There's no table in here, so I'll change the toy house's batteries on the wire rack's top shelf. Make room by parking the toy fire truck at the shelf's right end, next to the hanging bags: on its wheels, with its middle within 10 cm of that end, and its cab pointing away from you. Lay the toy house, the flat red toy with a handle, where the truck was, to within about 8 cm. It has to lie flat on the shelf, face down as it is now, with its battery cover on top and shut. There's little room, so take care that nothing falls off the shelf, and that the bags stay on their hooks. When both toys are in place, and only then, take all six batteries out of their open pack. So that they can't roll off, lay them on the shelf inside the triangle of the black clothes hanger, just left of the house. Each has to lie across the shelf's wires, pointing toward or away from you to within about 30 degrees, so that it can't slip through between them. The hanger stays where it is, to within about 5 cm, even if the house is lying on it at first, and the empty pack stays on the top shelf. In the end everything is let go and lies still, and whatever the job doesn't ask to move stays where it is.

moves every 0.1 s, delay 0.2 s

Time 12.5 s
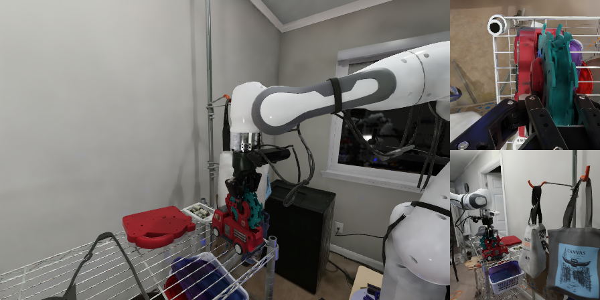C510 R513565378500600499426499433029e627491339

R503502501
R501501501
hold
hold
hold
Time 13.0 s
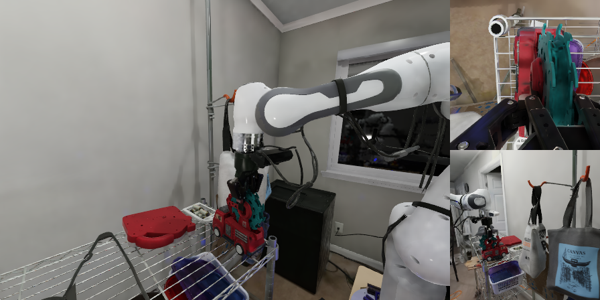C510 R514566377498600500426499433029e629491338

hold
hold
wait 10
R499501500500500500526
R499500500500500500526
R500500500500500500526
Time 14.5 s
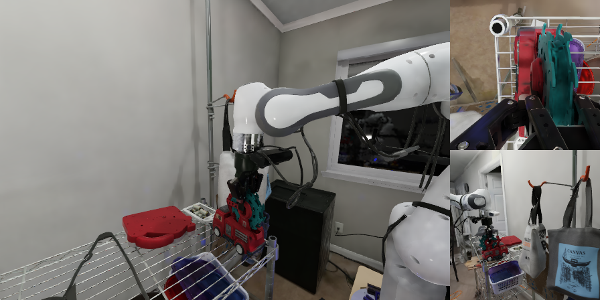C510 R514566378499600500426499432029e629491338

R500500500500500500518
R500488499500500500508
R500475499
R500457499
R503444499499499499500
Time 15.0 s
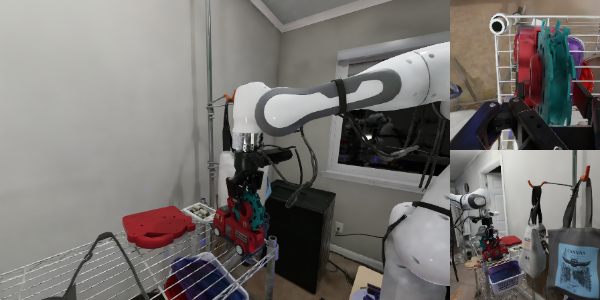C510 R513564378498600501426499432055e628491339

R491449497499495498500
R478459495498491498500
R477477494498490497500
R468492493497489496476
R463501491497488496476
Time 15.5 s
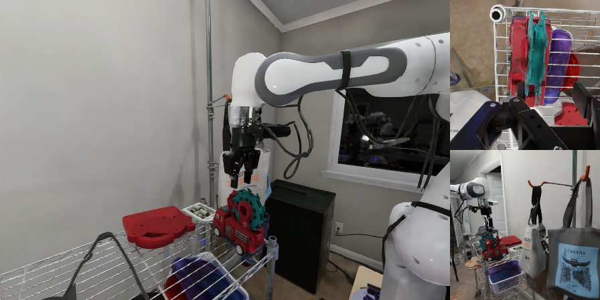C510 R509547378495600502430498429055e626491340

R457503490498486496480
R468502491498489496489
R466502491498489497500
R464503491498488497500
R459504490498486498500
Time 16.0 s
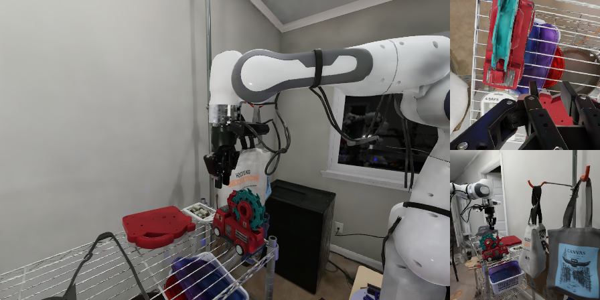C510 R495548375497600500440498420030e614490348

R469503492498489498500
R467504492498489498500
R464504492498488498500
R458504490498486498500
R469503491498489498500
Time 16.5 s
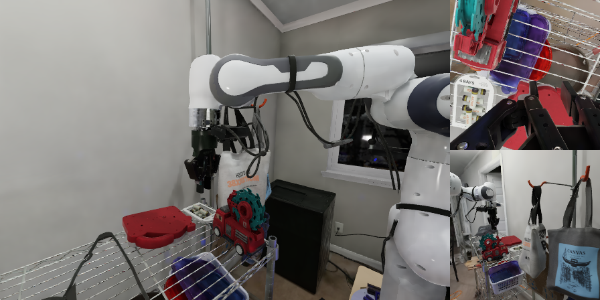C510 R482550373497600499451497413030e602492355

R467504491498489498500
R465505492498488498500
R460505490498486498500
R470503491498489498500
R469508491498489497500
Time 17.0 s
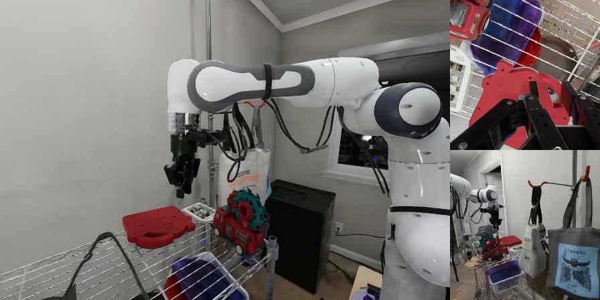C510 R468553371496600498463497407030e589496361

R468512492498488498500
R463515491498486498500
R473511492498490498500
R476518492498489498500
R480521492498489498500
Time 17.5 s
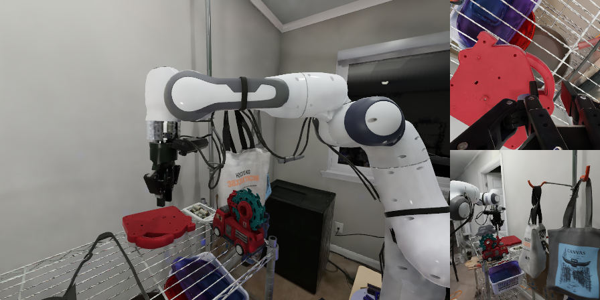C510 R455559369497600497476497403030e576504366

R482522493498488499500
R483520493498489499500
R487517494498491500500
R490514495499492501500
R493511495499493501500
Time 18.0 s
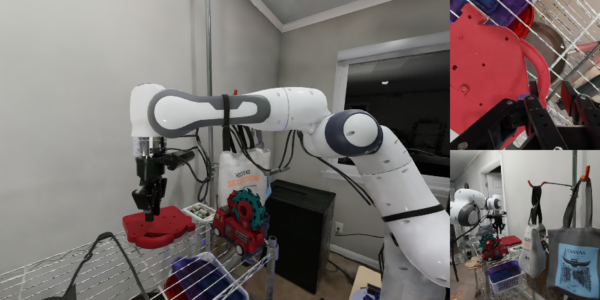C510 R447568367499600496488495401030e568511367

R495508496499494501500
R497506496499495501500
R497506496500495501500
R498506496500495501500
R498507496500495501500
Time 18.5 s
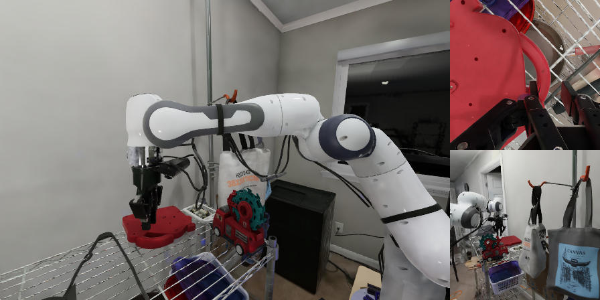C510 R445574366500600494494494400030e565514368

R499505496500496502500
R500503497500497501500
R502501497
R503499497
R503499497
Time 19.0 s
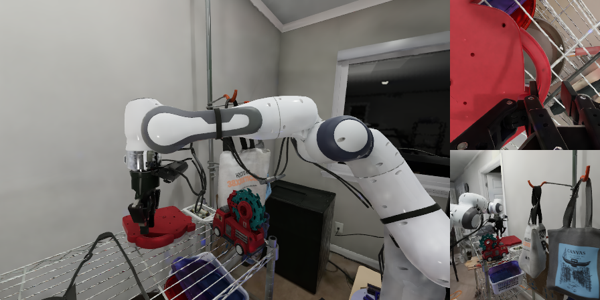C510 R444576366500600494497494400030e564514368

R503499497
R503499498
R503498500
R503498501
R504497502
R503497502
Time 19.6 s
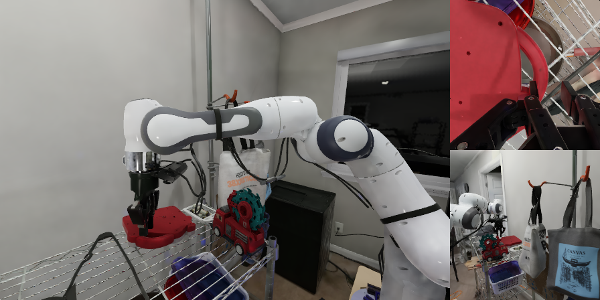C510 R444577365500600494499494400030e564514368

R503498501
R502499501
hold
hold
hold
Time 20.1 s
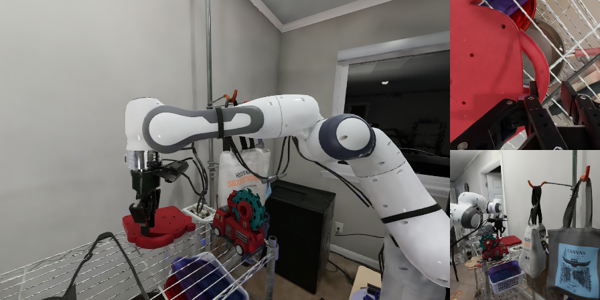C510 R445576365499600495499495400030e565513368

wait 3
R498508498
R496516498
R496522497
R496524498
R496523499
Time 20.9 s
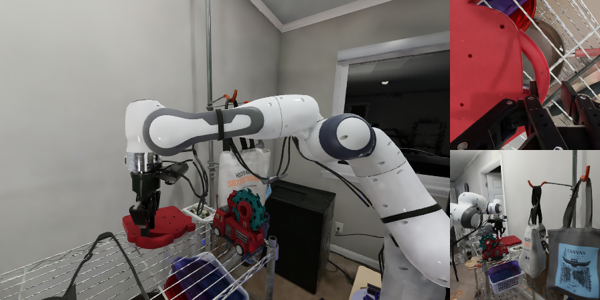C510 R445578365499600495499495400030e565513368

R496517500
R496514500
R496513500
R496513500
R496514500
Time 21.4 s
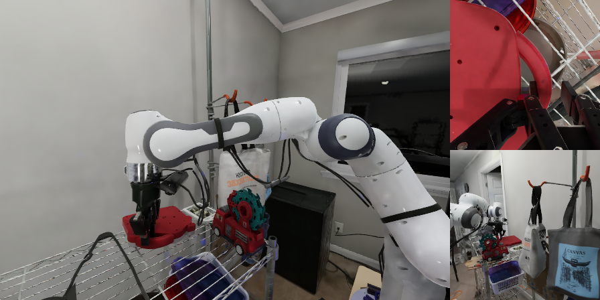C510 R444584364499600494499494400030e565513369

R496514500
R496513500
R496510500
R496508501
R496506501
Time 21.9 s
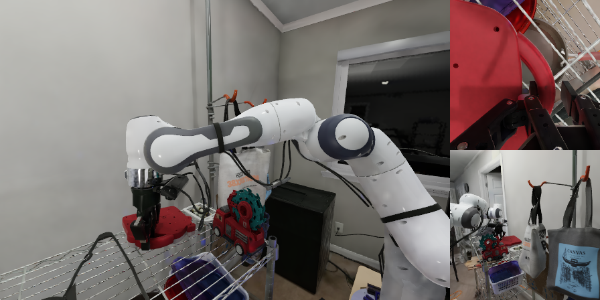C510 R445587364499600494500494400030e565513369

R495505501
R495504501500502501470
R495504501500502501470
R496504501500502500473
R497504500500501500479
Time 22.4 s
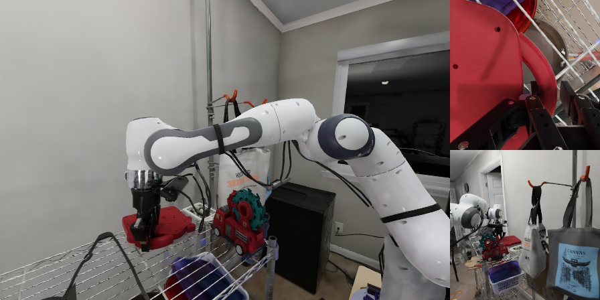C510 R444588364499600494500494400025e565513369

R497504500500501500479
R498504500500501500479
R498504500
R498504500
R498504500
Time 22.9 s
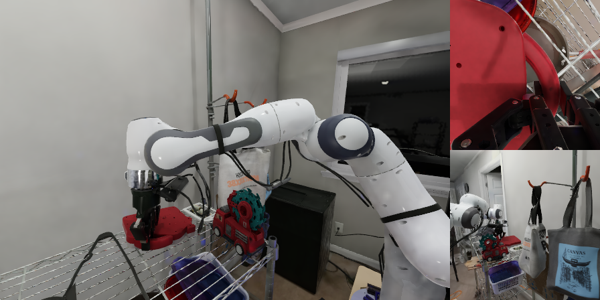C510 R444588364498600494499494400022e565513369

R498504500
R498504500
R498504500
R498504500
R498504500
R498504500
R498504500
R498504500
R498504500
R500494498
R502484496
R513481487
R524478477
R532475470
R542475465
R547475464
R551477465
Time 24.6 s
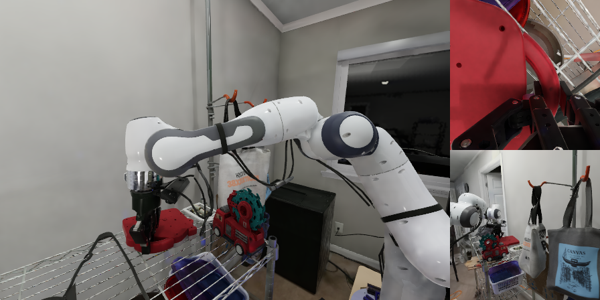C510 R447587359499600494499494400022e567511368

R544479474
R545482476
R546484475
R549486471
R542485477
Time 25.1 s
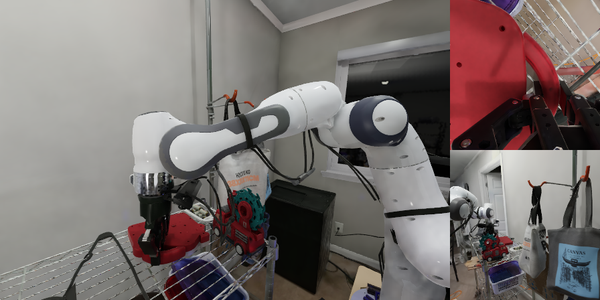C510 R458585347500600494499494400022e577503363

R542487476
R540489478
R538490478
R536491480
R531489484501501503490
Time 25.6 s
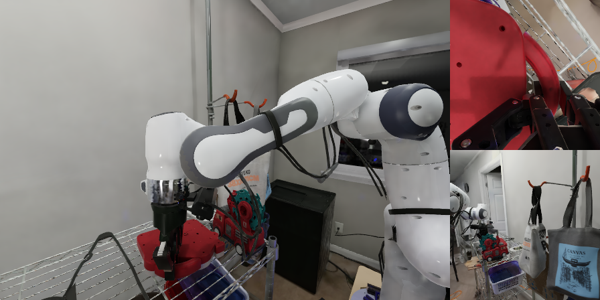C510 R470586338500600494499494400022e587497358

R524492489501501503490
R519494492
R516495494
R514497494
R514498493
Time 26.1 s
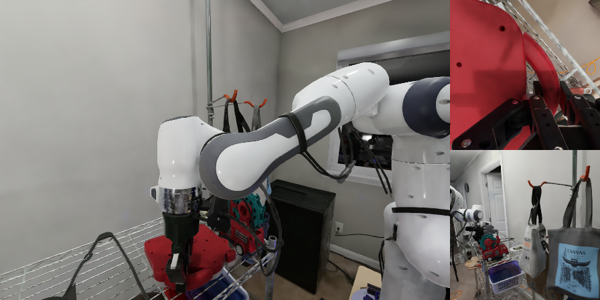C510 R476588334499600495499495400022e593494354

R515499492
R515502492
R515502492
R516502492
R516502492
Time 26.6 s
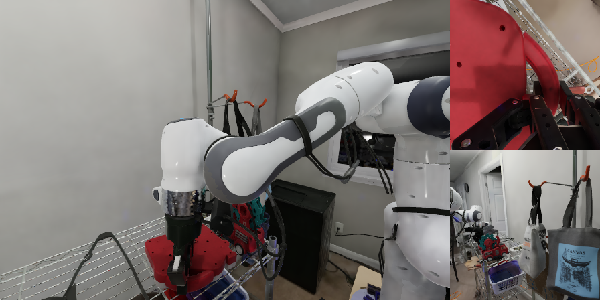C510 R476589334497600496499496400022e594494354

R516502492
R516502492
R516502492
R516502492
R516502492
R516502492
R516502492498501498514
R516501492498501498508
R516501492498501498508
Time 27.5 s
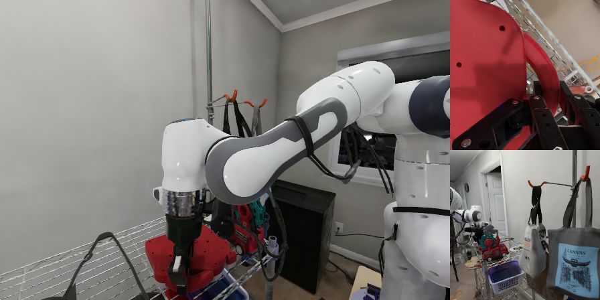C510 R476589334496600496499496400022e595494353

R514499493
R511492495
R509486497
R506472500
R504459502
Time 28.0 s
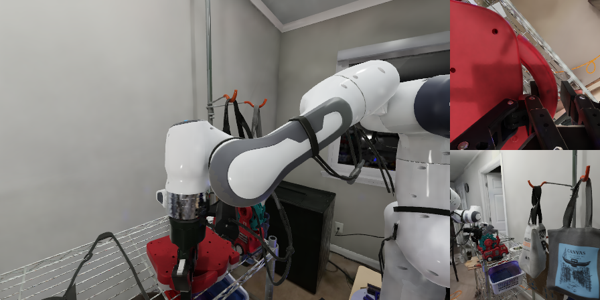C510 R479589332498600494498494400029e596493352

R502462503
R500468502
R499479502
R499486502
R498490502
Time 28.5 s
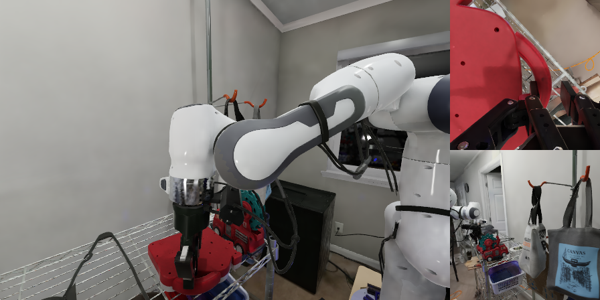C510 R481582331496600495496495400029e600492351

R498491502
R497494501
R497497500
R498500499
R498502498
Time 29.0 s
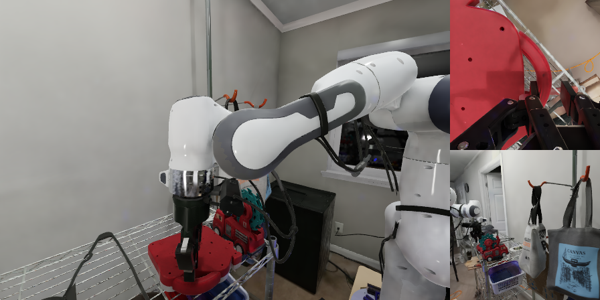C510 R481578332498600495498495400029e600492351

R498503498
R499502499
hold
hold
hold
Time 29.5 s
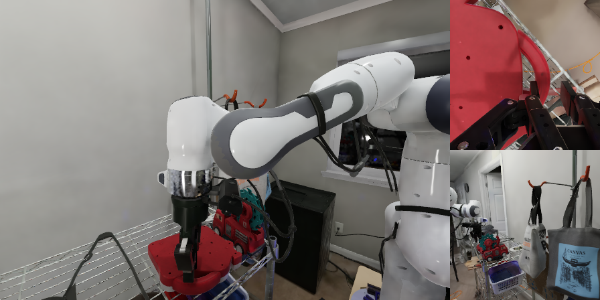C510 R480579332498600494498494400029e600492351

hold
R498498514501503500500
R497496528501506500500
R496496542501509500500
R496497550501510499500
R496498552502511499500
R497499538502508499500
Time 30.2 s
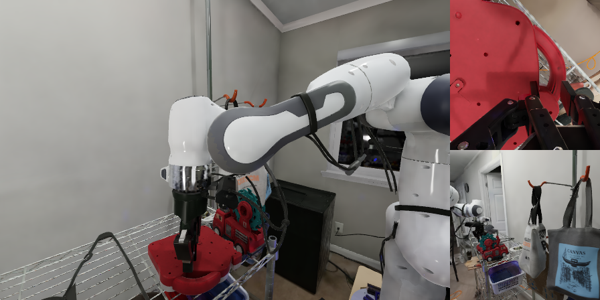C510 R479578341498600494492494401029e599492352

R497500537502508499500
R496500539502508499500
R496500546502510498500
R496501539503509498500
R495501541503509498500
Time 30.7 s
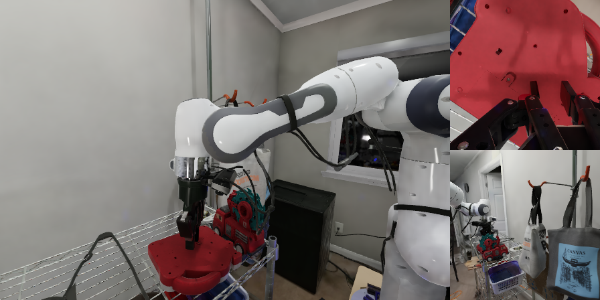C510 R478577356497600493482493402029e598493355

R495502542504510498500
R494501547504511498500
R495501539504509498500
R495501541503509498500
R495502543504510498500
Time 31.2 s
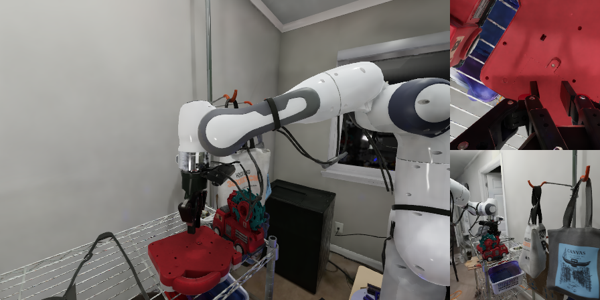C510 R476577369498600494472494404029e596494359

R494501549504512498500
R495502540504510498500
R495502541503510498500
R495502543504510498500
R494501548504511498500
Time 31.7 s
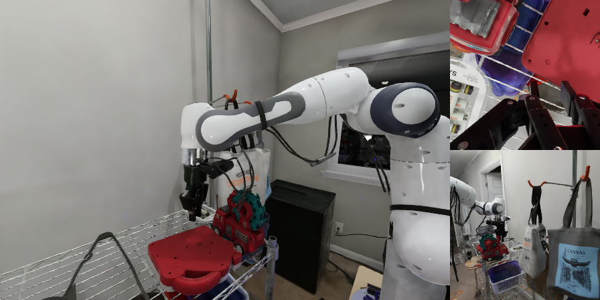C510 R474577384498600495462494408029e593495364

R495501540504509498500
R494502541503510498500
R494502543503511498500
R494502548504512497500
R495502540504509497500
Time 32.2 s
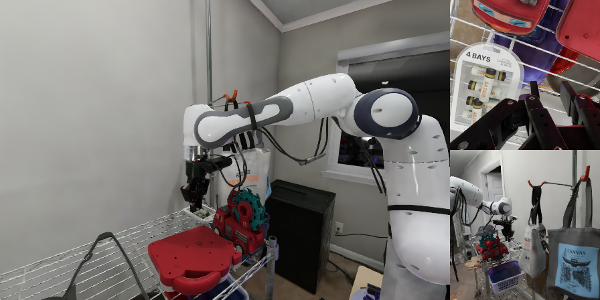C510 R473577400498600495452495412029e589498369

R494505541504509498500
R493506539504510498500
R494507539504510498500
R495506536503509498500
R496505529503507497500
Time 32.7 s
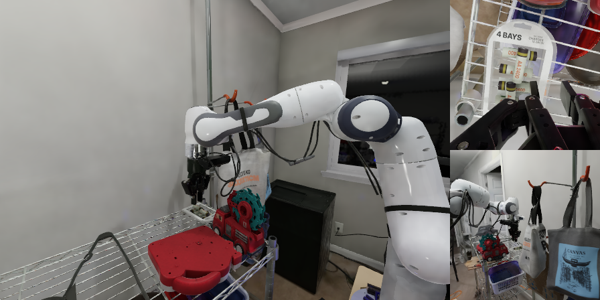C510 R471578414498600497443496418029e585501375

R496507523503506497500
R497509518504506498500
R497510515504505498500
R498510514504505498500
R498510513504504498500
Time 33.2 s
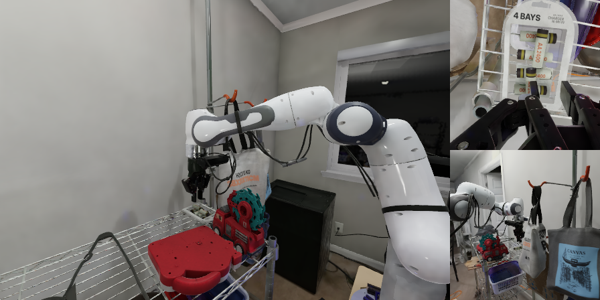C510 R470581422499600496438496421029e582504378

R498509514504504499500
R498509514504504499500
R498508513505504499500
R497506511505504499500
R496505509505503499500
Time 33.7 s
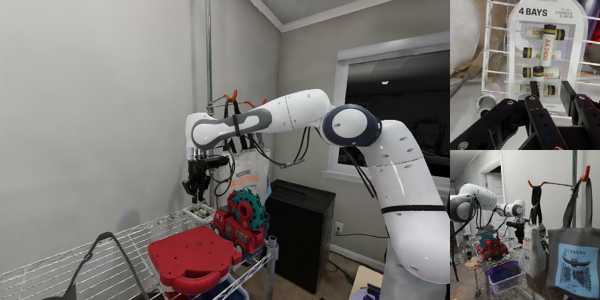C510 R470583424500600496436496423029e581505380

R496504507505502500500
R497503507505502500500
R497503506505502500500
R497503506505502500500
R496503505504502500500
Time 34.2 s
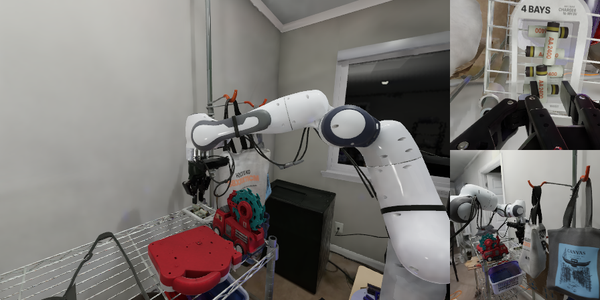C510 R470584425500600496436497424029e581505380

R497503502
R498502501
hold
hold
hold
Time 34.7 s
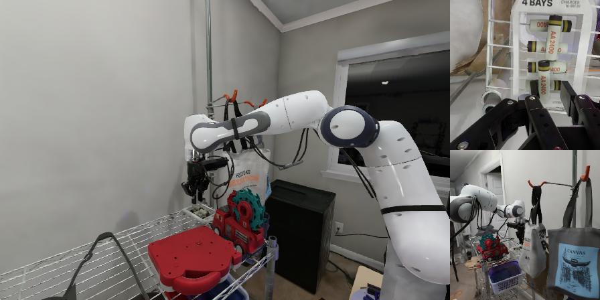C510 R469584426500600500434500425029e580506380

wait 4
R501505499
R501510499499499500500
R501515499
R501518499
R501519500
R502518500
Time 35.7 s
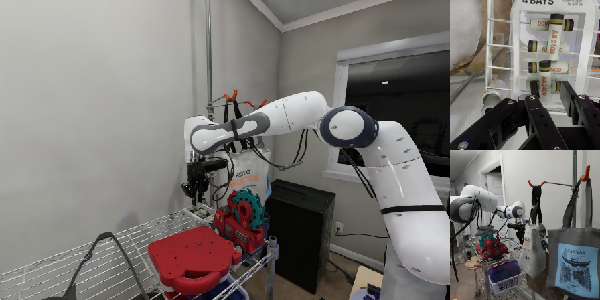C510 R469586426500600500434500425029e580506380

R502513500
R503508500
R503503500
R503501500
R503501500
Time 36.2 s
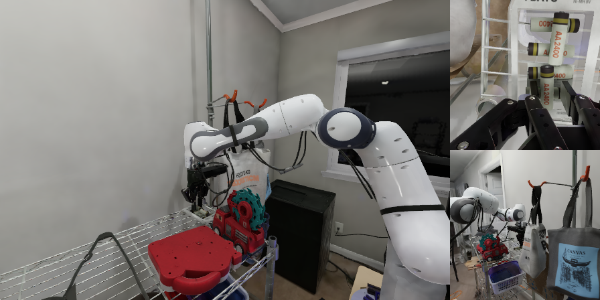C510 R469591426500600499434500425029e579507381

R503501500
R503501500500499500472
R503500500500499500472
R503500500500499500475
R502499500500499500484
R502499500500499500487
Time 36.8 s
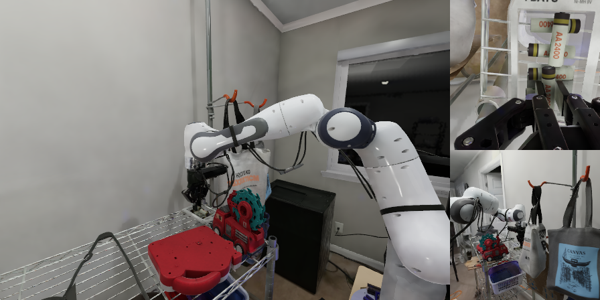C510 R469592426500600499434500425015e579507381

R502499500500499500487
R502499500500499500487
R502499499
hold
hold
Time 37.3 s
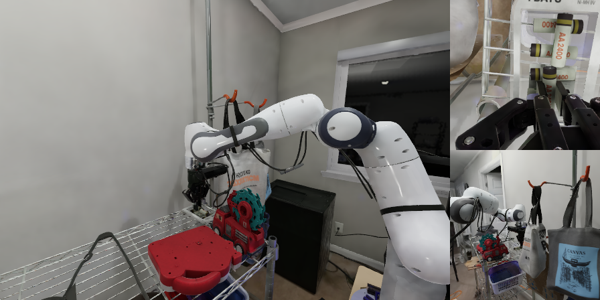C510 R469592427500600500435500424014e579507381

hold
R498488499
R498477498
R490475486500501501490
R482476474499502502490
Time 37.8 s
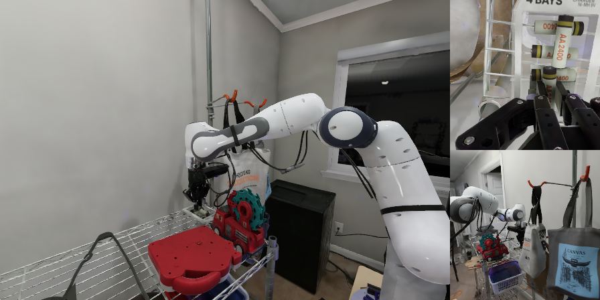C510 R470590427500600500435500424014e580506380

R483483472
R479490466498503500490
R475495464497504501490
R472497460497505501490
R475498468497505501490
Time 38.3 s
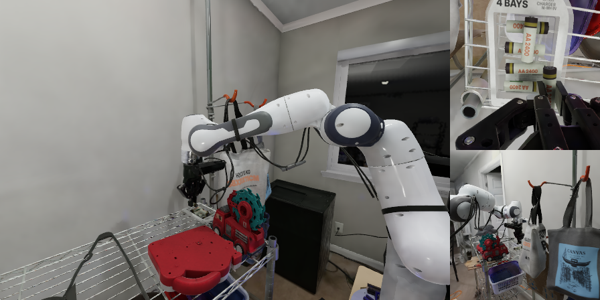C510 R465584419496600501436498423014e580505377

R471500468497505502490
R468502467497505503490
R463503464497505503490
R467504470497505503490
R466504469497505503490
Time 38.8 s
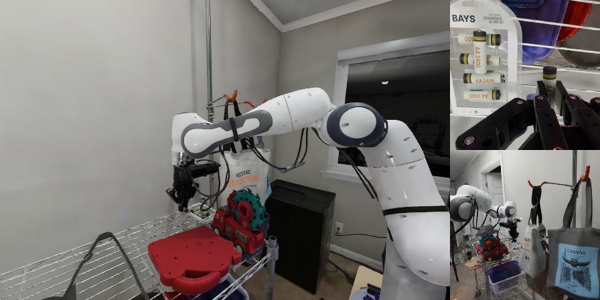C510 R458583406494600501434496425014e578505374

R464504468497505503490
R462504464497505503490
R466504471498505502490
R465505470498505503490
R464505469498505503490
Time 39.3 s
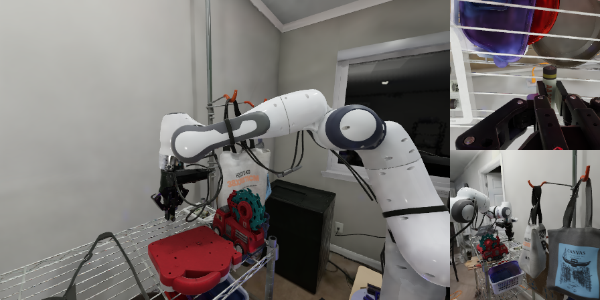C510 R449584393490599499433492426014e575507372

R461505466498505503490
R466505472498504502490
R465505471499505502490
R464505470499505503490
R461505466498505503490
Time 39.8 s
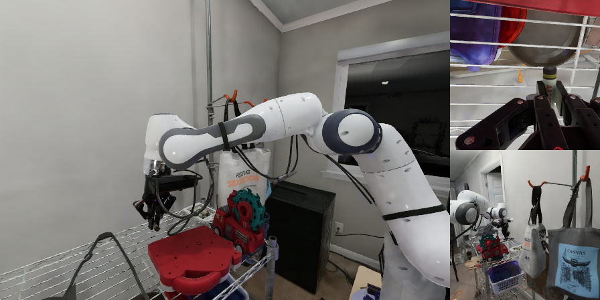C510 R441584380486599498432489427014e570510370

R466505471498505502490
R465506470498505502490
R464507469498505503490
R461508466498505503490
R466508472499505502490
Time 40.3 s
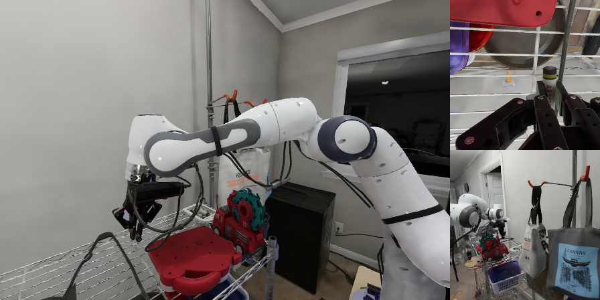C510 R432584368482598497431486429014e564514367

R466510473499505502490
R467511475499505502490
R469512477498505502490
R471512480499505502490
R475511485499505501490
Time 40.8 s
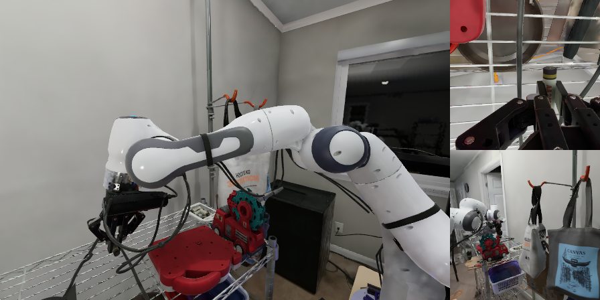C510 R424585356479598496431482430014e558519363

R479513491499505501490
R482515496500505500490
R485516499500504500490
R486516500500504500490
R487516500500504500490
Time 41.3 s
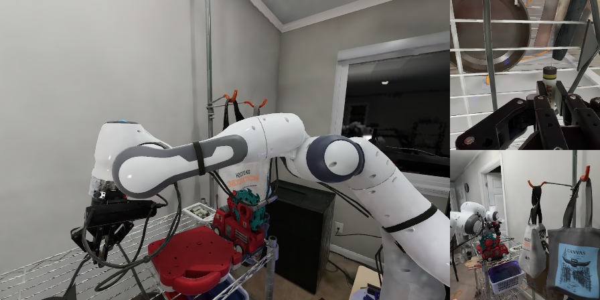C510 R418588351477597495430480431014e554524361

R487516500500504500490
R488516499500504500490
R489513499500504500490
R490510500501504500490
R491508501501504500490
